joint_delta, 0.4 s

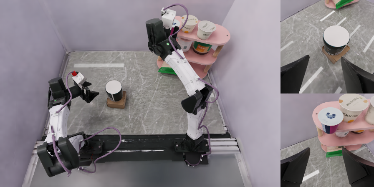R joints 34 115 133 -42 58 19, 485 -141 411, 88 -42 -21, -43 -90 1, 83. L joints 18 57 38 -15 63 30, 282 252 215, 64 -73 -26, -75 -66 2, 79. Camera -187 17 949, 51 -3 -86, -2 -100 3

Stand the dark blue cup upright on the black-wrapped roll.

R472425271794483379499 L500500500500500499501
